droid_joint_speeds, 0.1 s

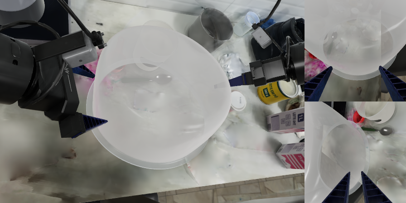R joints -44 -82 29 -114 -118 68 -69, 324 -153 267, 6 64 -76, 25 -75 -61, 26. L joints -15 61 11 -121 111 87 125, 282 155 285, 1 -79 -62, -96 -18 21, 103. Camera 152 196 708, 26 -33 -91, -8 -94 32

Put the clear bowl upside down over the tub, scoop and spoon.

[-0.01, 0.10, 0.03, 0.19, 0.16, -0.10, -0.18, 0.71, -0.21, 0.07, -0.17, -0.34, -0.60, -0.22, -0.03, 0.00]
